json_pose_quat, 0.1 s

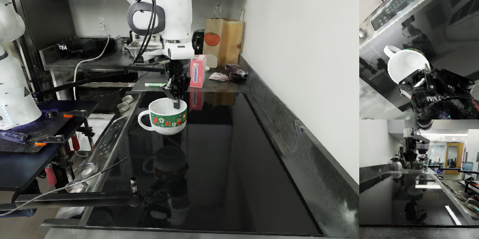R 620 -60 116, 0 1 -100, 51 86 1, 5. Camera 661 -770 445, -4 88 -48, 100 5 0
{"arm": {"position": [0.620, -0.060, 0.116], "rotation": [0.000, -0.263, -0.965, -0.004], "gripper": 0.005}}

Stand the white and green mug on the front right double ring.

{"arm": {"position": [0.625, -0.108, 0.117], "rotation": [0.000, -0.299, -0.954, -0.004], "gripper": 0.000}}
